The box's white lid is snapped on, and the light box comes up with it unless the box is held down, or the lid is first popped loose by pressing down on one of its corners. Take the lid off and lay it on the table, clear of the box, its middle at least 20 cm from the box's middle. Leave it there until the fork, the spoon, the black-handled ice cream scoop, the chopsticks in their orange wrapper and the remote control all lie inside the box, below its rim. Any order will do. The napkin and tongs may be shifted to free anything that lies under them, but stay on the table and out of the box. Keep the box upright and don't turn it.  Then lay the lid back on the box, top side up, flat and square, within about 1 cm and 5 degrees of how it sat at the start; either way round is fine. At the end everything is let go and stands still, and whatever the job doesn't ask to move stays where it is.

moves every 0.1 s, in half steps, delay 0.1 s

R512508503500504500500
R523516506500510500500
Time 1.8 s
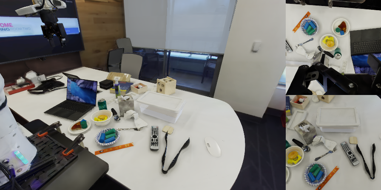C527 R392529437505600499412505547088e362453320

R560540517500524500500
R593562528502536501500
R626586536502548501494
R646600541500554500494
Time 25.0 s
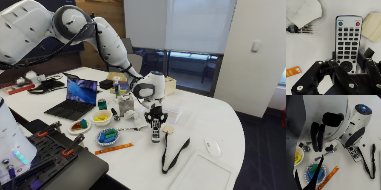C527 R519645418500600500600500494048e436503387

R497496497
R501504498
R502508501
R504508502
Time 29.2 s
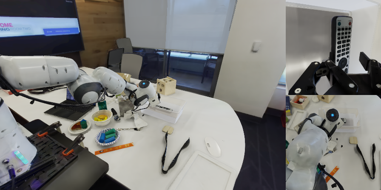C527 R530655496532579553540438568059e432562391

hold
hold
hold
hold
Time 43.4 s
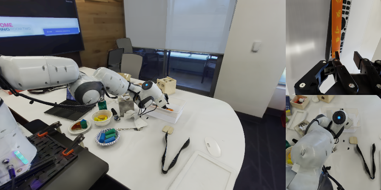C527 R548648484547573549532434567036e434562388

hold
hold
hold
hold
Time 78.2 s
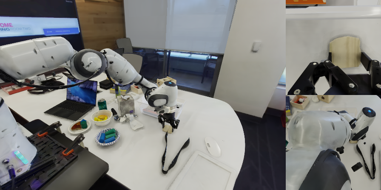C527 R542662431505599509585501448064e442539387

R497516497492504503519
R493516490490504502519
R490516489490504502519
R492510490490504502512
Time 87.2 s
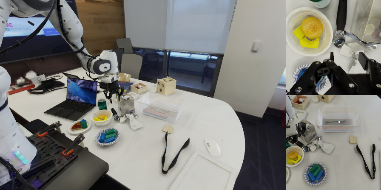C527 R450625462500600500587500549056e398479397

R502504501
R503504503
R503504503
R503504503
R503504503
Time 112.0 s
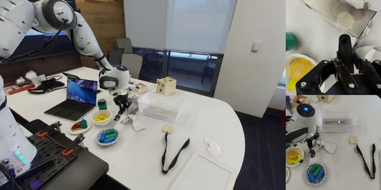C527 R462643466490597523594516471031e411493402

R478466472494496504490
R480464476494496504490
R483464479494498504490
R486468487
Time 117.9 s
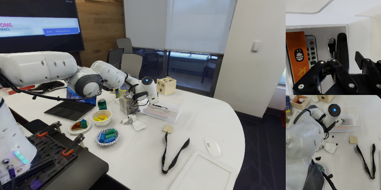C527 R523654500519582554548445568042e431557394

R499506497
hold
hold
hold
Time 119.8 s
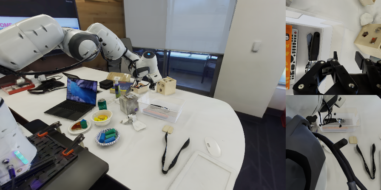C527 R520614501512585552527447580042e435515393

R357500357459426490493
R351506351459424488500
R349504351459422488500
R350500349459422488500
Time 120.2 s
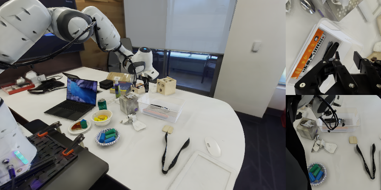C527 R504615487501593538490463592036e432499389

R354498353460422486495
R360500356461422484495
R371512370463424485494
R384524380463426485500
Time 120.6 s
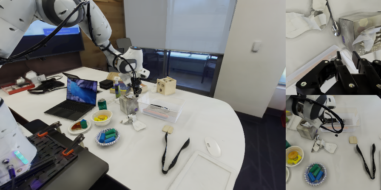C527 R484618472496598519451481585030e426487386

R403550400473446487500
R418572416480464491500
R440594439488478492500
R458610458493484492500
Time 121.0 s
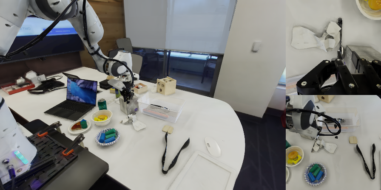C527 R469627461496600505428494569028e422484387

R474620475494486493500
R484624486494488493500
R496614494497492492500
R506600501499496493500
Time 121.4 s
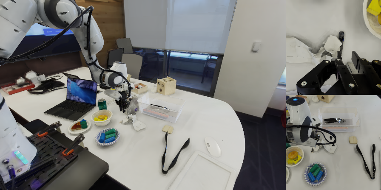C527 R462644457497600500423497563028e422491393

R518588504501498494500
R525582503501500494500
R547558489501502494500
R565538475501502494500
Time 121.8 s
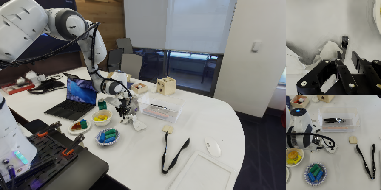C527 R461655458497600500421498562028e424501397

R578536455501502494500
R585536440
R570516440
R552494445
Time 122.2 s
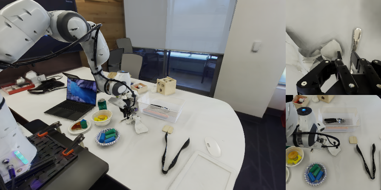C527 R470656456499600501421499562028e427502396

R514470460
R480446477
R443450494
R416458501
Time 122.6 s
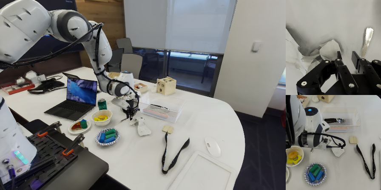C527 R474654453499600501421499562028e428501394

R418470497
R431482492
R461484484499506497500
R486484478500508496500
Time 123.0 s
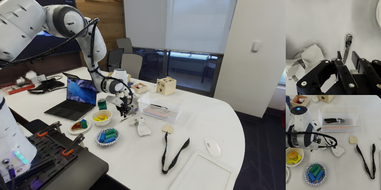C527 R462652457498600500419499559028e424498396

R501482474502508496500
R505480476502510496500
R504480478502510496500
R502480477502508496500
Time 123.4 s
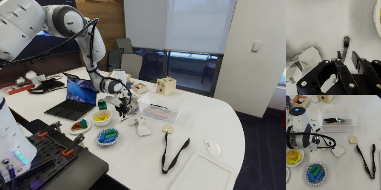C527 R461653457498600500420499559028e423498396

R499482478499508497500
R496488480
R494494489
R494500495
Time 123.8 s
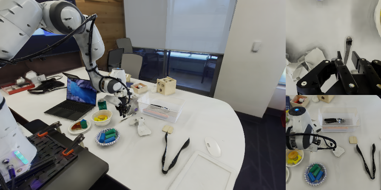C527 R462650454500600500422500562028e423495395

R496504500
R498506504
R500506504
R502504505
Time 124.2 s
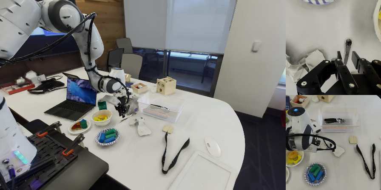C527 R461650453500600500422500563028e422494395

R505504504
R505504504
R505504504
R504504506
R502504505
R502504505
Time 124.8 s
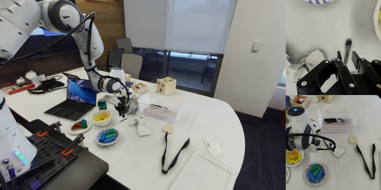C527 R461649453500600500422500562028e422494395

R501506503
R499506502
R499506502
R499504502
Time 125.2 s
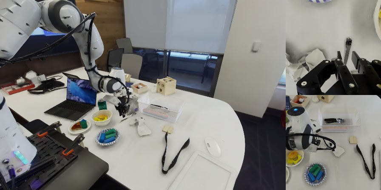C527 R462650454500600500422500562028e422494395

hold
hold
hold
hold
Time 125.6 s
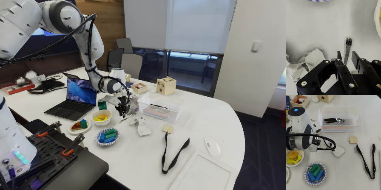C527 R462650454500600500422500563028e422495396

hold
R494510504500502500500
R490520508500506500500
R487542514500510500500
R487560518500512500500
R492560516501510498500
R501554512502506496500
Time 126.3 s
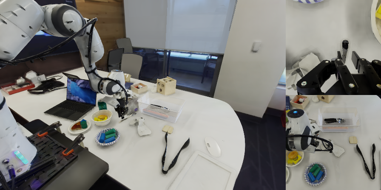C527 R459655455499600499424499565028e422498398

R508540506502504496500
R510528502
R509518500
R508512502
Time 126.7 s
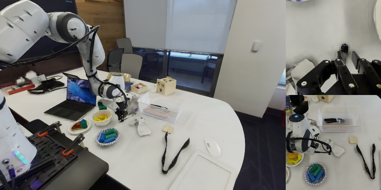C527 R458661456498600499425500566028e422503400

R506510501
R506510501
R508510502
R508510502
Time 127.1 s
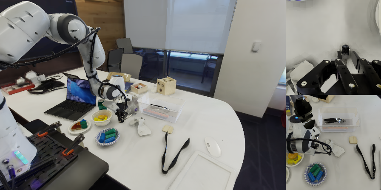C527 R458662456498600499425500566028e423504400

R508508502
R507506503
R507506503
R506506501
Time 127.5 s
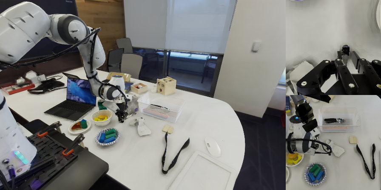C527 R458663456499600499425500566028e423505400

R506506501
R503504499
R501504498
R501504498
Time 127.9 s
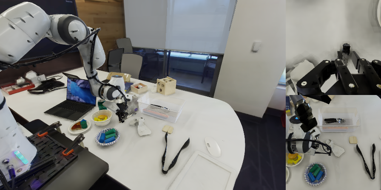C527 R459663456500600500426500567028e423505400

R499504497
R499504497
R499504497
R499504497
R499504497
R499504497
R499502497500500500472
R499500497500500500472
R497500497500500500476
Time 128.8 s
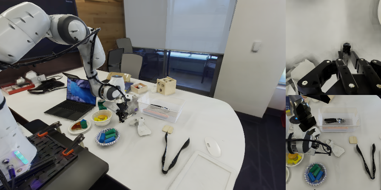C527 R459663456500600500426500567020e422505401

R495500497500500500485
R495498497500500500486
R495498497500500500486
R490486484
R486474474
R479438455
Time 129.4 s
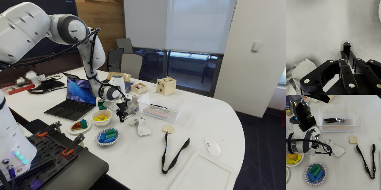C527 R460662456501600501426500567015e422504400

R471402438
R473372435
R479350442
R482362452
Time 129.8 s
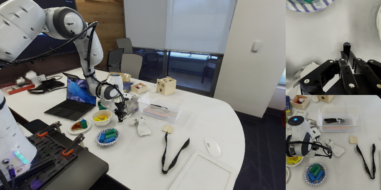C527 R458656451502600501426501568014e421498398

R484384458
R482418463497498505490
R484444468497496505490
R483462475497496505490
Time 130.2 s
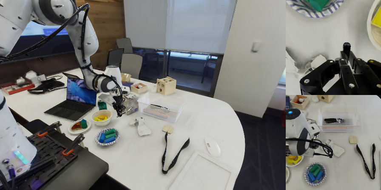C527 R458644448503600502427501568014e418487393

R485470480497496505490
R486470483497496505490
R489468486497496505490
R490468489497496505490
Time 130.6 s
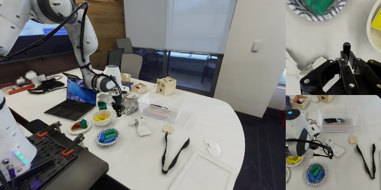C527 R457643447502600501427501569014e418486392

R493472492
R496482494
R497494497
R498504499
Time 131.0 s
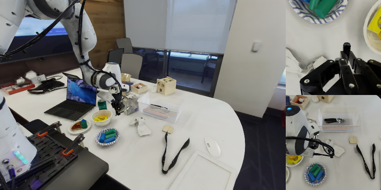C527 R456639445500600500426500567014e417483389

R499508502
R501508503
R502508505
R505508504
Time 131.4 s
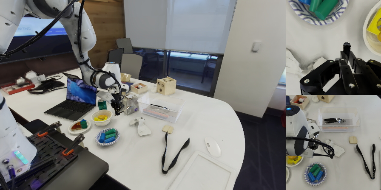C527 R456639445499600500426500567014e417482389

R505508504
R505508504
R505508504
R504506506
R504504506
R504504506
R505502504
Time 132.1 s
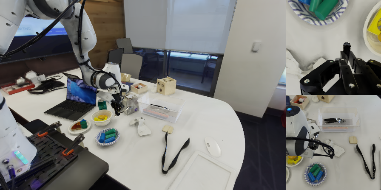C527 R456640445499600500426500567014e418483389

hold
hold
hold
hold
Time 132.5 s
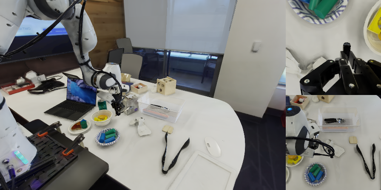C527 R456640446499600500426500567014e418483389

hold
R501484498503502499490
R502470496503506499490
R503426493506516501490
R505382489509524504490
R516342490513534506490
R522318490514540509490
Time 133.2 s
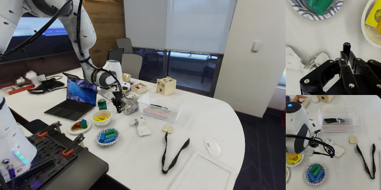C527 R459633448500600504431497572014e417480387

R543340507516554512490
R559374525521566516490
R582426551523574517490
R603468577525578518490
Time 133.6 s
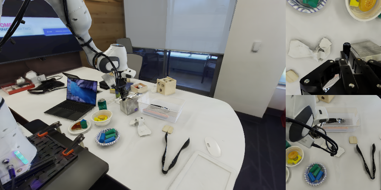C527 R468611451498599515452486587014e414470377

R622494598527580519490
R633512612527580522490
R641520623527580522490
R649522626530580521490
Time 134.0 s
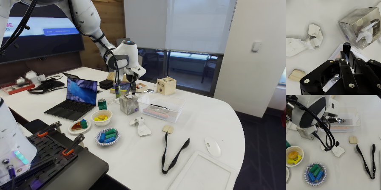C527 R486607463501596530490471595014e420475379

R652520630530582521490
R654518629531582519490
R652524623532582517490
R649532620530582516490
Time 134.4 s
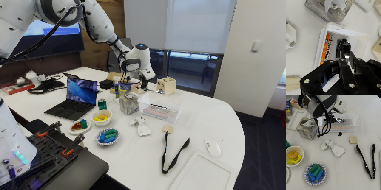C527 R507608479507590542530458586014e429490385

R624564604525566512490
R601592591520552509490
R568622567514534504490
R549640547510524502490
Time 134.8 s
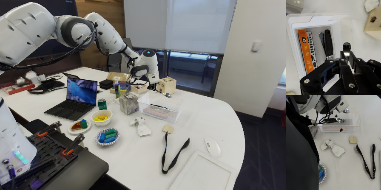C527 R522616491514586548557453567014e434509392

R533646533507516499490
R526644525507512499490
R523624522507512499490
R523608522508510497490
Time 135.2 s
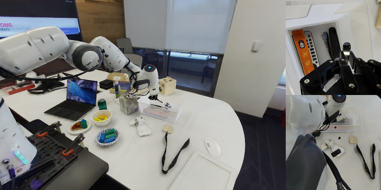C527 R525638493516586549562453563014e435531395

R521574521506508496490
R519550520506508496490
R514524517503506497490
R511506514
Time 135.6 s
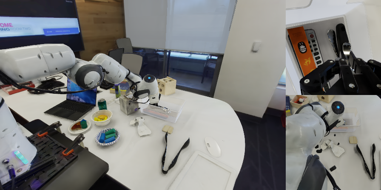C527 R526651494518585550563451560014e434548395

R508496510500502500514
R507494508499502502511
R505496503499502502511
R504500500
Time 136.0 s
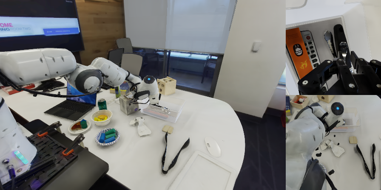C527 R527651496519583552563449559024e433553394

R503504499
R501504498
hold
hold
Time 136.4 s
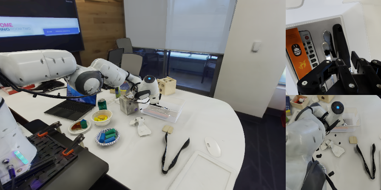C527 R527652496519584551564450559025e432555394

hold
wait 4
R498484499497498501500
R499468497
R499424497496492500500
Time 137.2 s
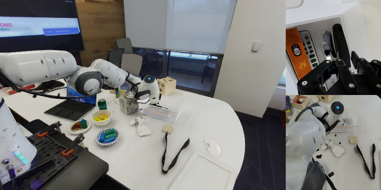C527 R528651496520584551564450559025e433554394

R497386497494488499500
R493352492492484498500
R486332487489480499500
R464342483487478500500
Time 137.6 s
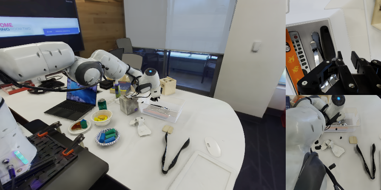C527 R530637499520583551561448560025e434543395

R444358478485474500500
R426402479476456495500
R414440480467438489500
R406472485462426487500
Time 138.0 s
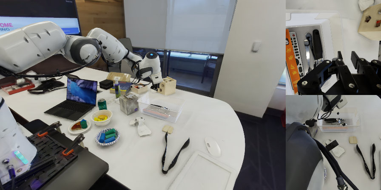C527 R527616500515586549551451571025e434523396

R405490491463420485500
R402502497464416483506
R402506503465414481506
R402506507466414482506
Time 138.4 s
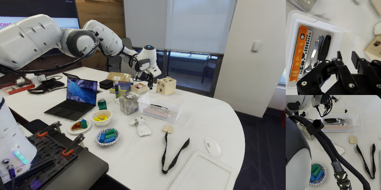C527 R514615501506593536517464592029e431517397

R402504512466414482500
R405502515466414482500
R408502517466412482500
R415500516470418484500
